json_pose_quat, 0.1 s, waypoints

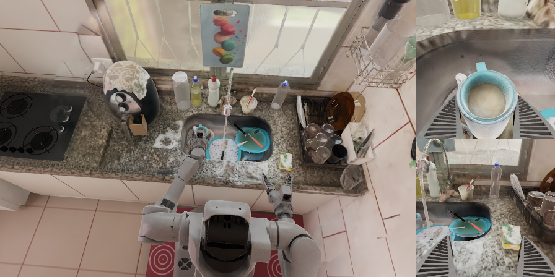R 332 -265 272, 92 -1 -39, 0 -100 0, 119. L 657 138 63, 79 1 -62, 1 -100 0, 98. Camera -115 49 1420, 48 3 -88, 7 -100 1
{"right": {"position": [0.332, -0.265, 0.272], "rotation": [0.002, 0.835, -0.001, 0.551], "gripper": 0.119}, "left": {"position": [0.657, 0.138, 0.063], "rotation": [0.003, -0.899, -0.005, -0.438], "gripper": 0.098}}

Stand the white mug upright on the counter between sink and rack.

{"left": {"position": [0.643, 0.137, 0.118], "rotation": [0.002, -0.898, 0.000, -0.439], "gripper": 0.090}}
